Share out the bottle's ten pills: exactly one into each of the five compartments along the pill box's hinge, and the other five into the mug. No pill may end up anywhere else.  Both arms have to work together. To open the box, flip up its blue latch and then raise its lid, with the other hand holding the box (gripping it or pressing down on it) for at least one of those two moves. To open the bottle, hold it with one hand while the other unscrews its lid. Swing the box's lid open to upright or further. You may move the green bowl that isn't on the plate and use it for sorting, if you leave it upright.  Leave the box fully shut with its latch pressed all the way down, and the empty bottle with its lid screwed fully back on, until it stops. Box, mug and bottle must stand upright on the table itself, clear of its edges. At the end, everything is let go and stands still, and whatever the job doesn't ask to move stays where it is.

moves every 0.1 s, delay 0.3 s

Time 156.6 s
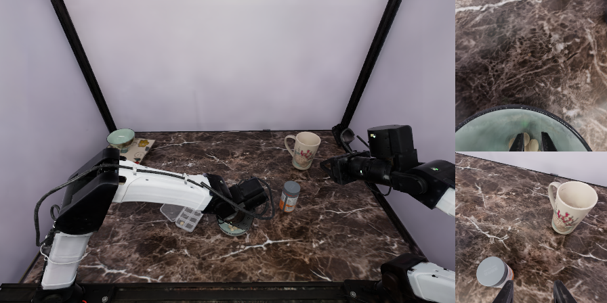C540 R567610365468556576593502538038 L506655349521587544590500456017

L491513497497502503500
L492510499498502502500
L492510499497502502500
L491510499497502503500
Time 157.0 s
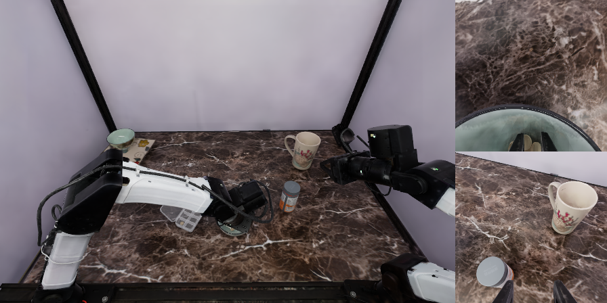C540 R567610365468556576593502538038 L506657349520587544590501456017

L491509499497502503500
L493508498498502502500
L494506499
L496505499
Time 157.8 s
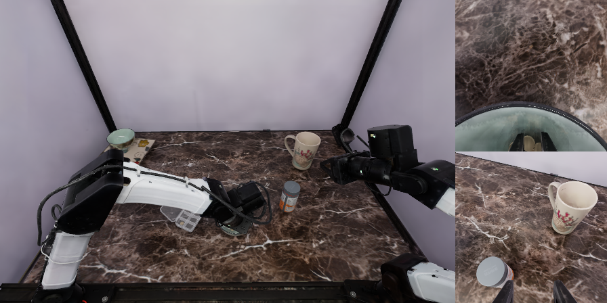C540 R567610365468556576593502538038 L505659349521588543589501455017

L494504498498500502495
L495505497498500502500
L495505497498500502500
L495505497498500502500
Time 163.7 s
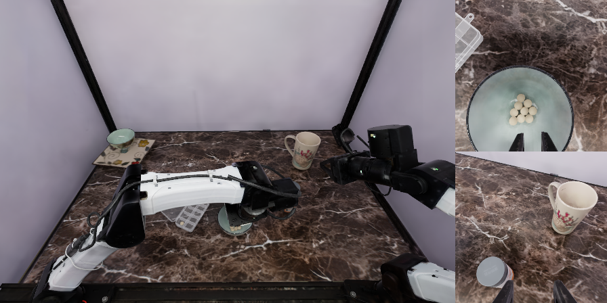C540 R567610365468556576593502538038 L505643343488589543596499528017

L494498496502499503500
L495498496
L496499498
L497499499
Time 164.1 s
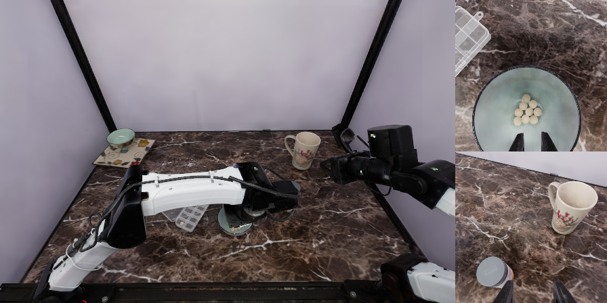C540 R567610365468556576593502538038 L503643343485589544595500532017

hold
hold
hold
hold
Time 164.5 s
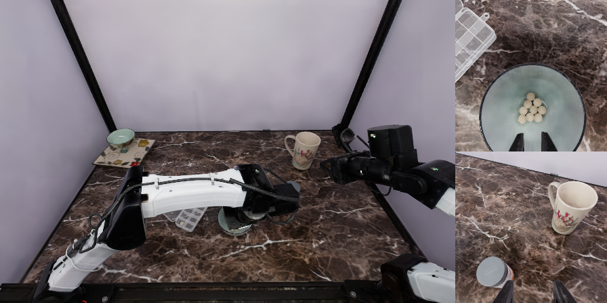C540 R567610365468556576593502538038 L502643342483588545595502532017

L497507508
L493513516
L492521520
L496520523500501497500
L503508520501501494500
L508504515501502492500
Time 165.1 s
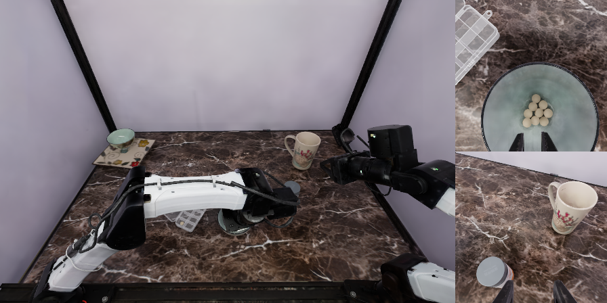C540 R567610365468556576593502538037 L500647342480587544595506532017

L510501510501503492500
L508503508501503493500
L508498507501502493500
L509496507501502493500
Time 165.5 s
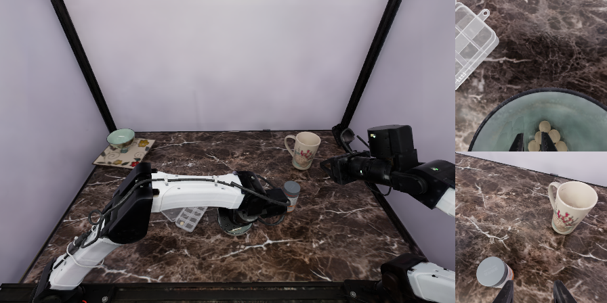C540 R567610365468556576593502538037 L497655347478587543594508534017

L508495506501501493500
L506497506501501494500
L505498505500501495500
L505501504500501496500
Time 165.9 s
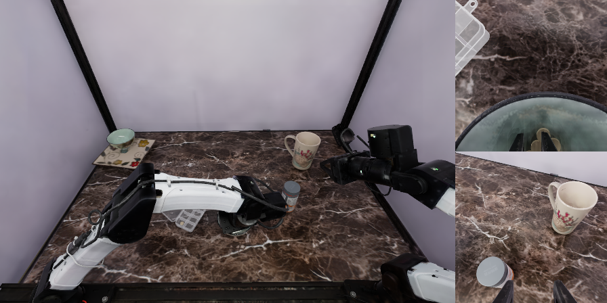C540 R567610365468556576593502538037 L498658348479588544594506532017

L504502504499501496500
L503504503499501497500
L503504503499501497500
L503504503499501497500
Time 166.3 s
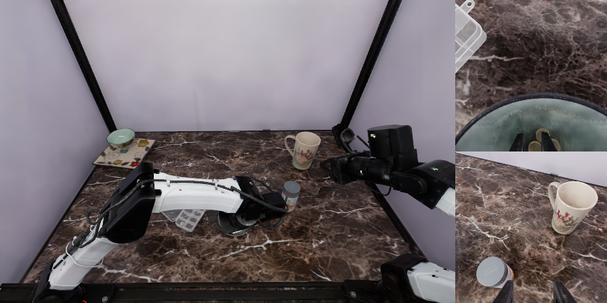C540 R567610365468556576593502538037 L498659348481587545595504532017

L502504502498501498500
L502504502
L502503502
L502503502
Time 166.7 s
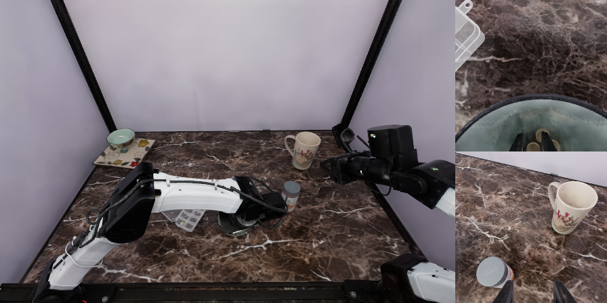C540 R567610365468556576593502538037 L498659348481587545595504532017

L502503502
L502503502
L501503501
L501503501499499498491
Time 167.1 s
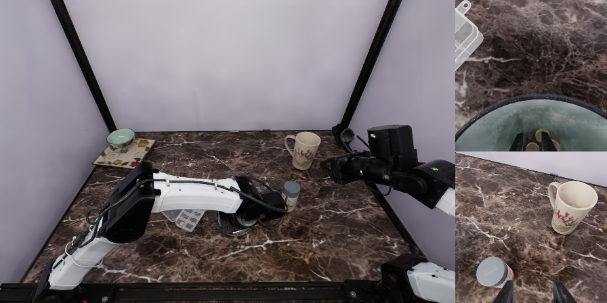C540 R567610365468556576593502538037 L499659348482587545595503531017

L501503501499499498491
L500502500498499499495
L498502500
L497502499
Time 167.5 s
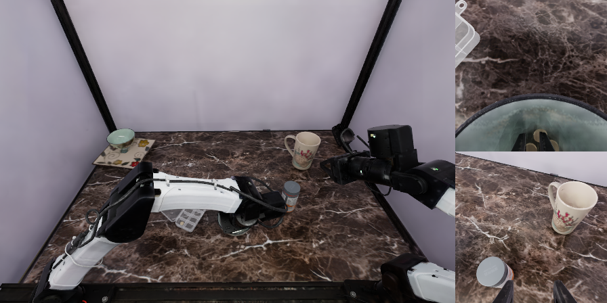C540 R567610365468556576593502538037 L499659349484587546595502530010

L498502499
L498493501
L497484502
L498468500498502500500
L498453499498505501500
L502446493498513501500
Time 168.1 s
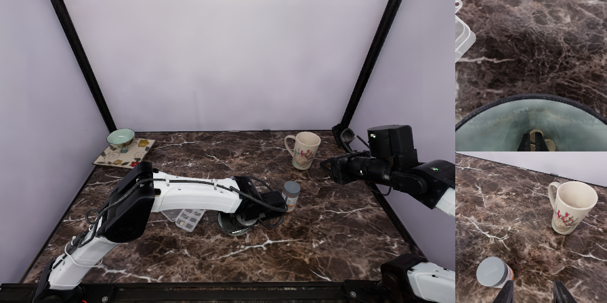C540 R567610365468556576593502538037 L500659349484588545595501531006

L506443487498520500500
L506448485498523499500
L507454483498523499500
L506468484498518500500
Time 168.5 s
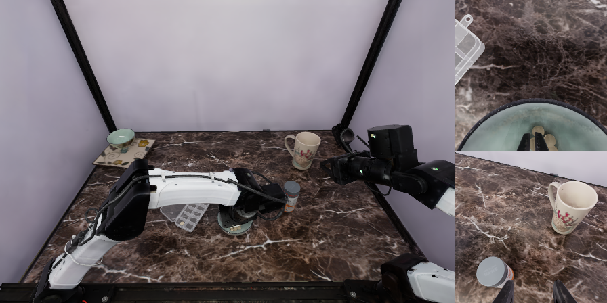C540 R567610365468556576593502538037 L499653350484589543596505527006

L505480487499512501500
L503487490499508501500
L502488492500505500500
L503487492500504499500
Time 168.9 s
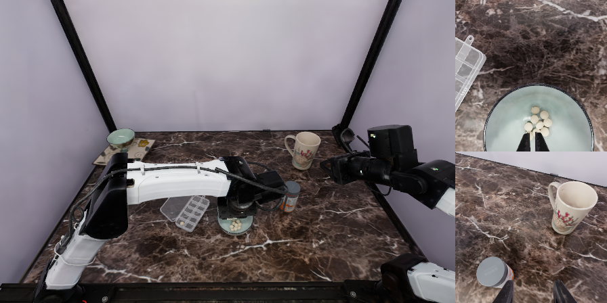C540 R567610365468556576593502538037 L500643348492590543599504511006

L503487492501503499500
L503487493501503499500
L503488495
L503488499
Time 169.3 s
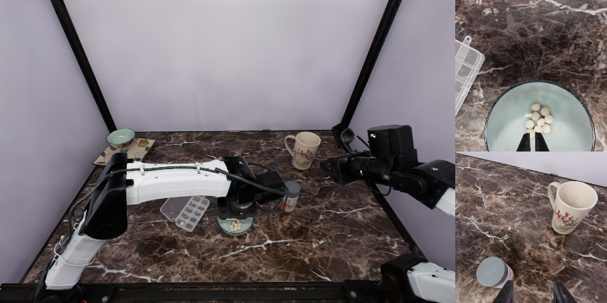C540 R567610365468556576593502538037 L500643347492590542600506507006

L502491502501499497500
L502495503
L501499503
L501501503
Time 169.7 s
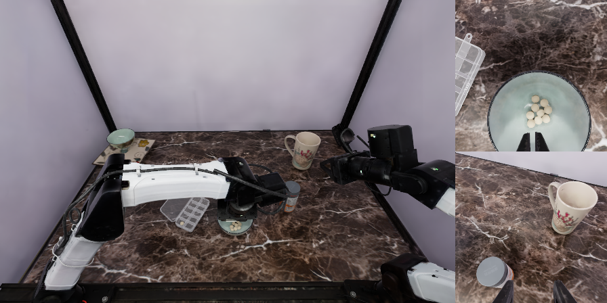C540 R567610365468556576593502538037 L500641344493590543600506504006

L501501503
L501501503
L501501502
L500502502
L500502501
L499502501
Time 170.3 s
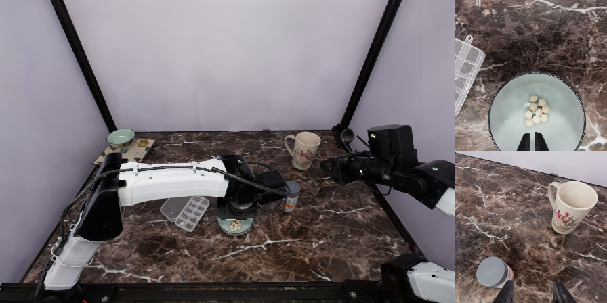C540 R567610365468556576593502538037 L501640345494590543600505504006

L499502501
L499502500
L500502500
L500502500
L499502500
L500502500
L499511505502495500511
L499519510503490499511
L499530514504487499507
L498539516504487500500
L497539513503491502500
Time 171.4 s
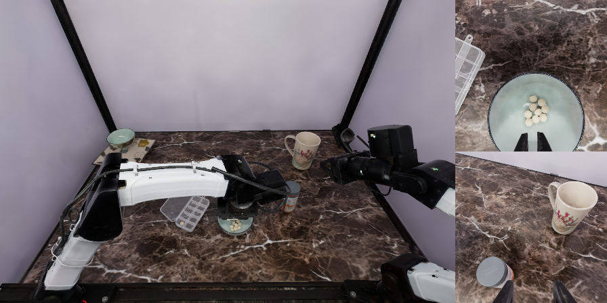C540 R567610365468556576593502538037 L501640345494590543600503506013

L496540510502494503500
L497535508502497503500
L498532507502498503500
L497529506501499503500
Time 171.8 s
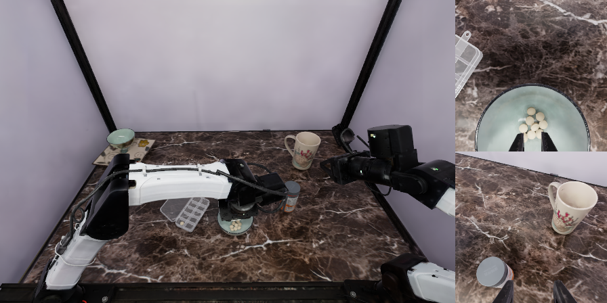C540 R567610365468556576593502538037 L501645348492589544599500517017

L496528505501500504500
L495527504501500504500
L496526503501500504500
L496524503501500504500
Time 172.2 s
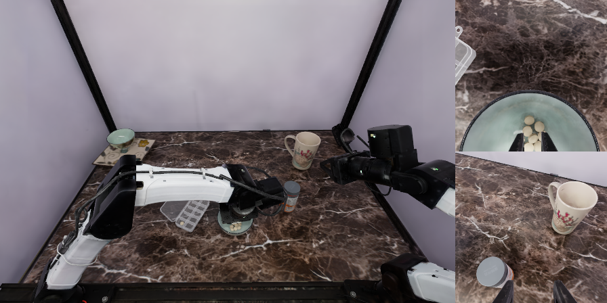C540 R567610365468556576593502538037 L501650349492589545598499519017

L495525503501500504500
L495526502501500504500
L494526502501500505500
L495524502501500505500
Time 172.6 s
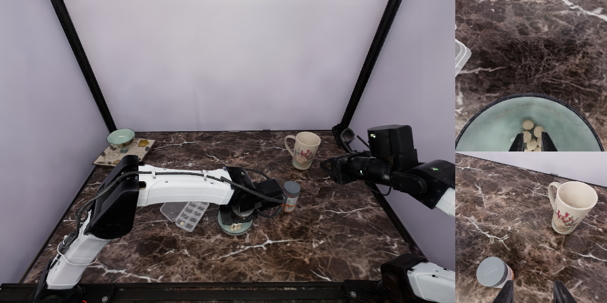C540 R567610365468556576593502538037 L501652350492589545598499519017

L495522502501500505500
L494520502500500505500
L494518502500500504500
L494518501500500504500
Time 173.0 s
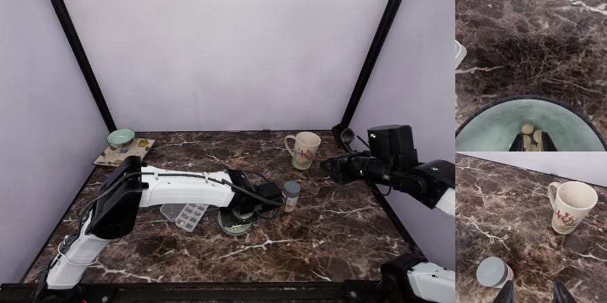C540 R567610365468556576593502538037 L501655350492589545598499519017

L494518501500500504500
L494516501500500504500
L496511501500500503500
L498504501
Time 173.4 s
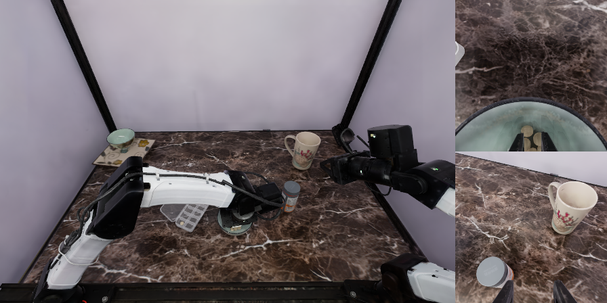C540 R567610365468556576593502538037 L501656350492589545598499519017

L498503500
L498503499
L499502498
L499501498
